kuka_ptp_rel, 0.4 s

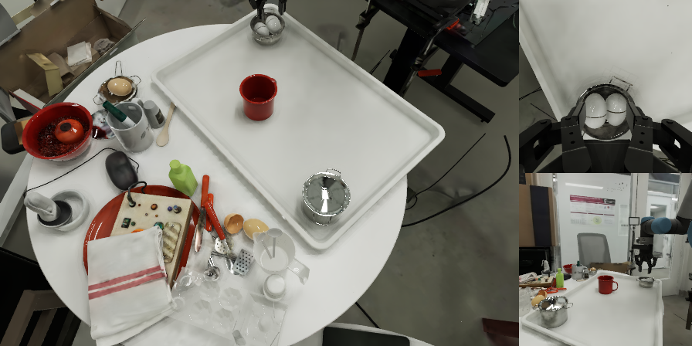R joints -237 -70 134 -154 -90 -127, 340 -274 113, -1 1 -100, 94 -34 -1, 47. Camera 894 308 739, -30 -35 -89, -75 67 -1

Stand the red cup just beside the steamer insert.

PTP_REL {A1 14.03, A2 2.15, A3 -8.76, A4 6.60, A5 0.03, A6 14.04}
GRIP(47.4)
